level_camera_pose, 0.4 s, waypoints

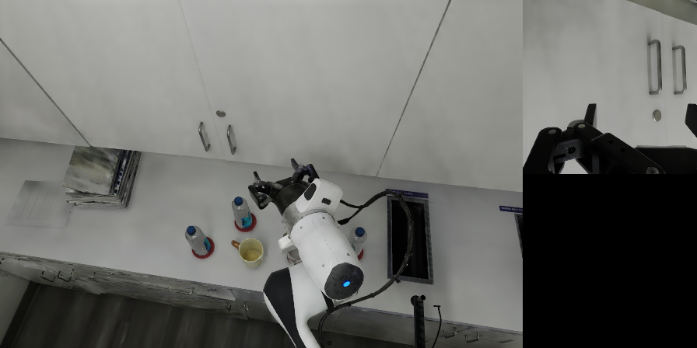R -21 728 432, -33 38 86, -94 -1 -35, 88. Camera 1408, -6 87 50, 100 7 0
R495682358467538586406499465088

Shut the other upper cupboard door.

R495683357467539586406498465088
